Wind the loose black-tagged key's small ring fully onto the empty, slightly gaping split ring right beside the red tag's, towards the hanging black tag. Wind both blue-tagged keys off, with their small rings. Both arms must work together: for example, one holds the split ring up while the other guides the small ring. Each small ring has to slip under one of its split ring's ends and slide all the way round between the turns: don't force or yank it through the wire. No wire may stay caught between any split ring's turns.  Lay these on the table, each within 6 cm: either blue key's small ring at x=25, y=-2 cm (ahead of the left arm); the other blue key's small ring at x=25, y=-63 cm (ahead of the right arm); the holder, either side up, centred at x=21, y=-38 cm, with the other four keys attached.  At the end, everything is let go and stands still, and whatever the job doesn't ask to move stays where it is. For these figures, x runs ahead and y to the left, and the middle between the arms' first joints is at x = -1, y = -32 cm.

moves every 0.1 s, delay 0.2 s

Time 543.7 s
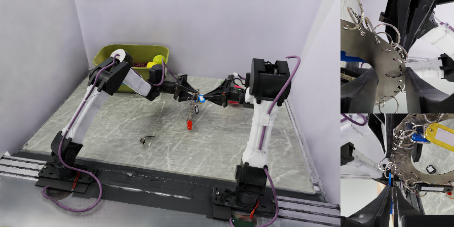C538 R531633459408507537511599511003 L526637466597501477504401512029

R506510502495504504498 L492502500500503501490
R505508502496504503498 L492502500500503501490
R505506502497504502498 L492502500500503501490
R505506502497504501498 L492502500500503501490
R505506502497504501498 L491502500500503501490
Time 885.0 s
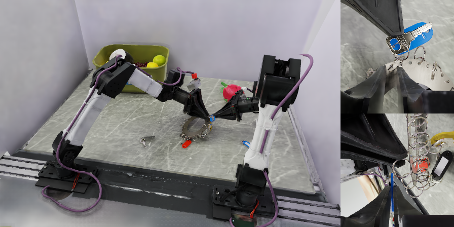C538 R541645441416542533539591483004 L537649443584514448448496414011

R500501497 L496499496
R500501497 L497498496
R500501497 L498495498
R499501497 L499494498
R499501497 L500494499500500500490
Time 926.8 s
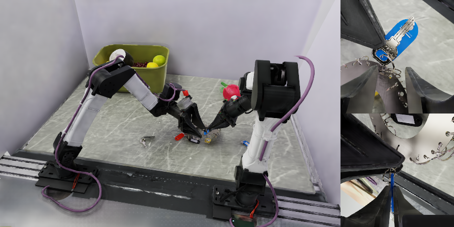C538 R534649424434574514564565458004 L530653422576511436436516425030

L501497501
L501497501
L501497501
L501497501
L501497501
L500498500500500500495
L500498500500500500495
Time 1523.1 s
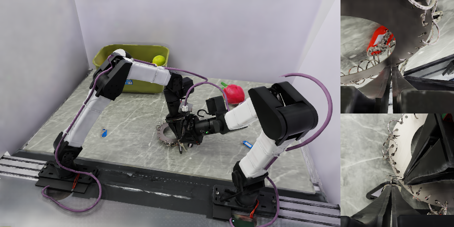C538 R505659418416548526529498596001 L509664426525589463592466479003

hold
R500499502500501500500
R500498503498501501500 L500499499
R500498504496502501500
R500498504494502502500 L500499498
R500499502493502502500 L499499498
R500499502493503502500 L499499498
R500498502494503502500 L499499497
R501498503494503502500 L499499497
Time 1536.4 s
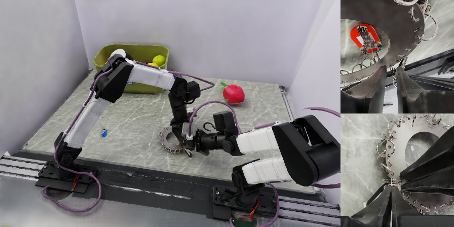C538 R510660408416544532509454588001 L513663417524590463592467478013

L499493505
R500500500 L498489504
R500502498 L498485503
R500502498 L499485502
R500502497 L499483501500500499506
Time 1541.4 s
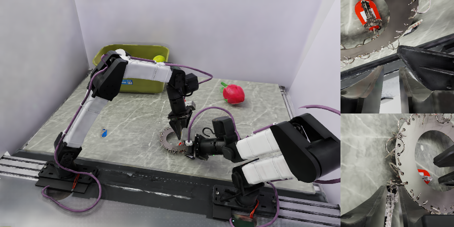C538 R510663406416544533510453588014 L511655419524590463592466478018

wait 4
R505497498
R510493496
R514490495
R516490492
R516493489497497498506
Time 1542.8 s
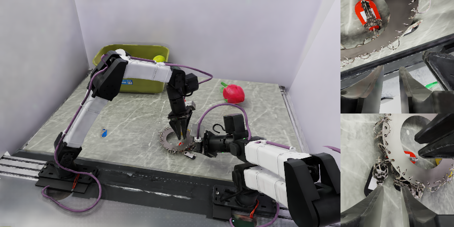C538 R517658406418543537513451586020 L511655419524590463592466478018

R497495497500496501500
R497494497500496501500
R498494499
R499496499
hold
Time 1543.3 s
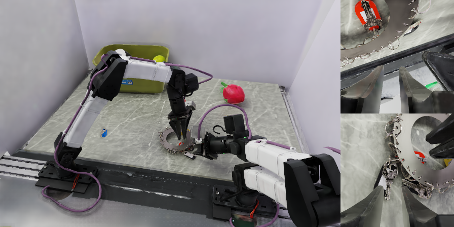C538 R517658403416544533510453588020 L511655419524590463592466478018

hold
hold
hold
hold
hold
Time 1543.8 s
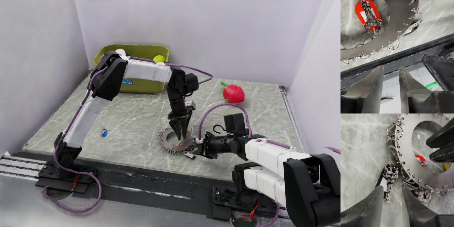C538 R517657403416544531508453588020 L511655419524590463592466478018

R504495505497505502511 L495486503500500500523
R508490509493510504511 L490472506500500500523
R508489509493510505508 L490470507500500499516
R509488508489511506513 L488473509504506499507
R510489506486512508512 L485479508509512499506
R512487508483514509520 L485481507513518498510
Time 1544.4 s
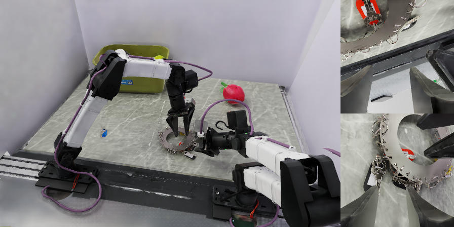C538 R519654406417542537516456588032 L510652421524590463592467478042

R512486508482515510512 L484483508515521498506
R511486507482515510519 L484482508516522498510
R511486506482516510512 L485480509517523497507
R511486506482516511520 L486478509517523497511
R512487507481516511512 L486476508518524496507
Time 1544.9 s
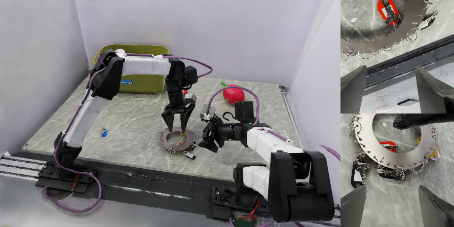C538 R525648412421541545536471589060 L506651425518594471586471458056

R512487507481516511519 L487475508518525496510
R511488507481516511512 L488475508518524496506
R507492503486511509509 L490479505514519497505
R503497500490507506500 L489482505513518497507
R500501497493504504500 L487485505514519498507
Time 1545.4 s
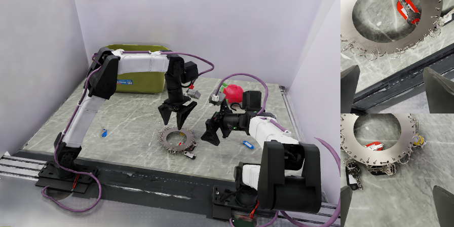C538 R530642416426542553555491583087 L503648428514598484572479433069

R498501496495502503500 L486485506514520498510
R498500497497501502500 L489484506515520497506
R498499498 L493484507514518496500
R499499499 L494486507513517496507
L495487507513517496507
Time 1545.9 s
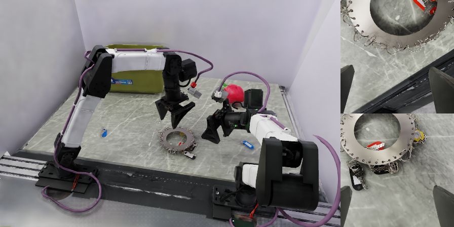C538 R531642416427542554559499581087 L498645430511599494555489417081

L495487507513517496505
L497487505511513496500
L500487503508509496500
L501488501506506496500
L501490500504504497500
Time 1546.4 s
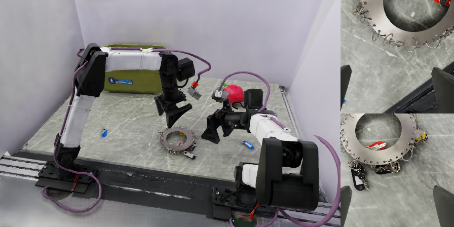C538 R531641416427543554559500580087 L496644432512599501542496409087

L501491499503503497500
L501490498503502497500
L501491498503502497500
L500493499502501498500
L500497500
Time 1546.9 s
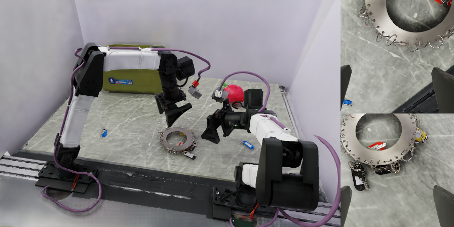C538 R531641416427542553559500581087 L496643432513599504539498408087

hold
L500504501
L500503500
L500503500
L500503500
L500503500
L500503500
L500503500
L500503500
R505496508499507503500 L490500506502494496500
R511492516498514506500 L481497511504489491500
R516489523497520508500 L473493515507484486500
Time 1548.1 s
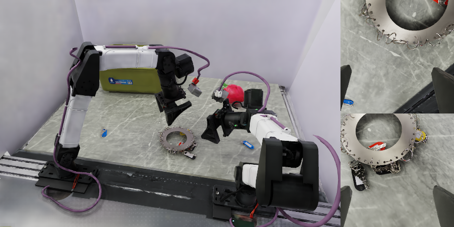C538 R531641416427542553559501581087 L496641432515599506538499407087

R520487528497524509500 L474479523510480480500
R522487531497526509500 L480471528513479476500
R523487532497527510500 L483474529513479476500
R524487533496529510500 L483480527512479478500
R525487534496529510500 L481484527511479479500
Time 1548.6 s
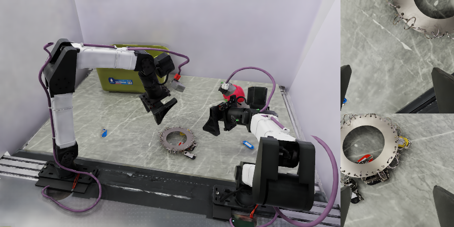C538 R535637423434538565573510568087 L483641435525596515553499415087

R526485535497530510500 L481483527511479479500
R527482536498530510500 L480480527512479479500
R527481535499530510500 L480479528512479479500
R528481535499530510500 L480479528512479479500
R528481534499531510500 L479480528512479479500
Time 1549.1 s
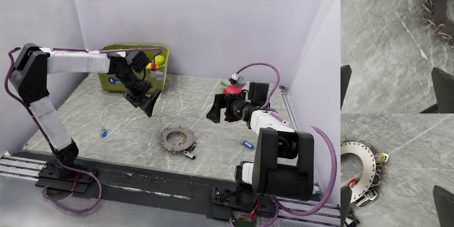C538 R541634432451537579587525543087 L472638441537587533571496430087

R528481534500531509500 L479480527512479479500
R527481534500530509500 L478479527512480479500
R527481533500530509500 L478478528513480478500
R528480533500530510500 L478477528513480478500
R528480532500531510500 L478478527513481478500
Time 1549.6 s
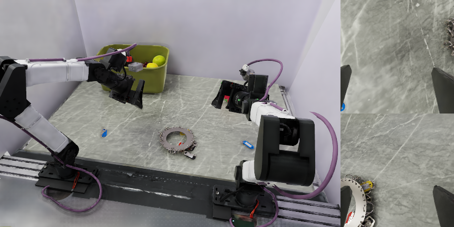C538 R549630443472538588592536513087 L460635448542574552585487449087

R528480532500531510500 L478476527513481478500
R528482530500531510500 L478476526513482478500
R522488521500524507500 L478476525513482478500
R517494512500517504500 L478475524513483478500
R512498505500511502500 L478475524513483478500
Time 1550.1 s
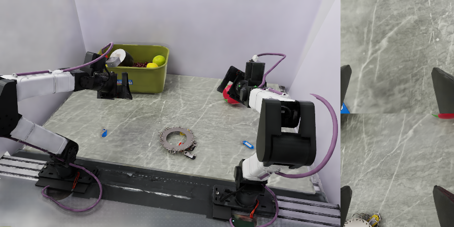C538 R556624454494539592587547486087 L447632456538559571592475471087

R509499503501508501500 L478474525514483478500
R507498503501507500500 L479474523514485479500
R507498503502506499500 L482475521513487481500
R505498503502505499500 L485475518513489483500
R504498503502503499500 L493477514511493487500
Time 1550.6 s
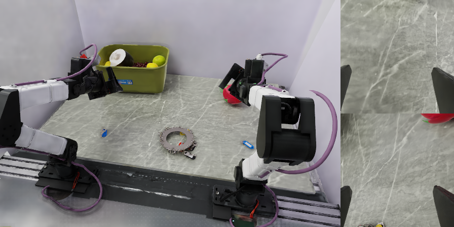C538 R559623455501540592584550477087 L436629463529544585591459490087

R502498502 L494479511510495489500
R501498502 L494480510509495491500
R500498501 L492482510509495491500
L492483509508495492500
L492484509508495492500
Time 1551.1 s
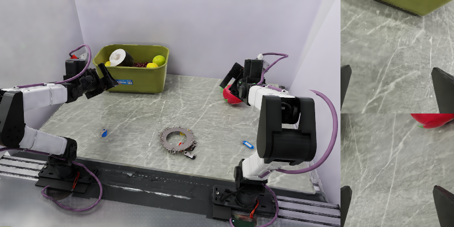C538 R560623456505539592583549475087 L432627466524536590587450496087

R499502499 L492484509508495492500
R499502499 L492485509508495492500
R499502499 L494486507507496494500
R499503499 L496487506506497495500
R499502499 L498488505505499497500
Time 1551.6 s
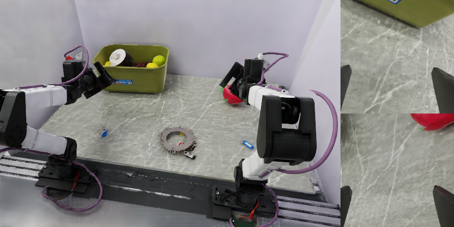C538 R560622456505538593583549475087 L429625468521531593583445500087

R499502499 L498489504505499497500
R499502499 L498490504505499497500
R499503499 L498489504505499497500
R499503499 L499491503504499498500
R500502499 L500493502
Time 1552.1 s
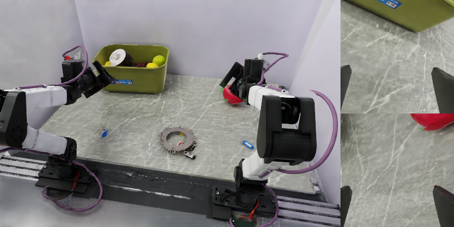C538 R560622456505538593583549475087 L429624469521529594582443499087

L500496501
hold
hold
hold
hold
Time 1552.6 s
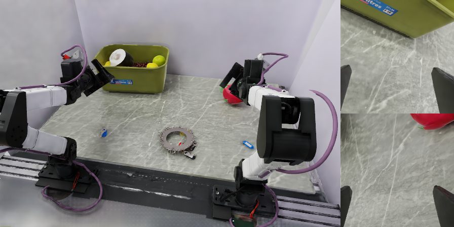C538 R560623456505538592583549475087 L428622469520526594582442498087

hold
hold
hold
hold
hold
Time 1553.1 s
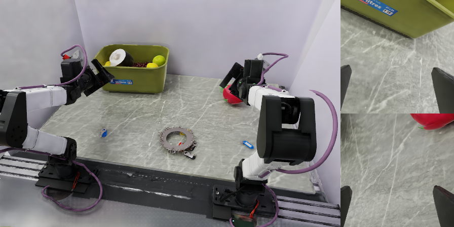C538 R560623456505538592583549475087 L428622469520525595581442498087

hold
hold
hold
hold
hold
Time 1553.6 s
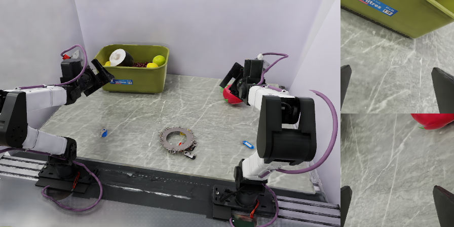C538 R560623456505538592583549475087 L428622469520525595581442498087

done
